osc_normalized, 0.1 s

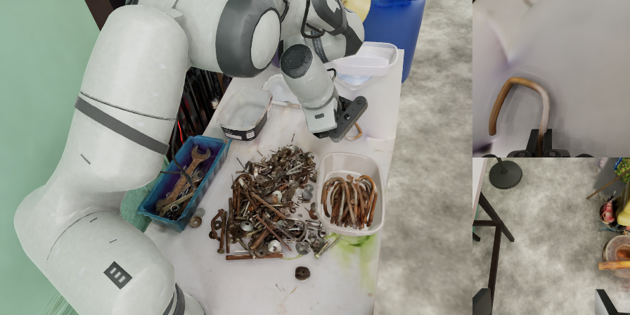R 349 -360 397, 48 -2 -88, 1 -100 3, 88. L 620 67 19, 39 -24 -89, -74 50 -45, 7. Camera -109 5 702, 60 34 -72, 33 -93 -16

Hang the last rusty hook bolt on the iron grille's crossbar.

[0.000, 0.000, 0.000, 0.000, 0.000, 0.000, -1.00, -0.016, 0.017, 0.118, 0.000, 0.000, 0.000, 0.99]
